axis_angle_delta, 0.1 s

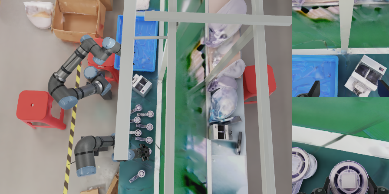R 499 -323 55, 46 9 -88, 20 -98 0, 58. L 371 351 444, 50 0 -87, -1 -100 0, 88. Camera 486 -298 2127, -1 21 -98, 100 4 0

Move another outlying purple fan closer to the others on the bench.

right position: -0.1 -0.1 -0.5; gripper: 7.7
left gripper: 8.8
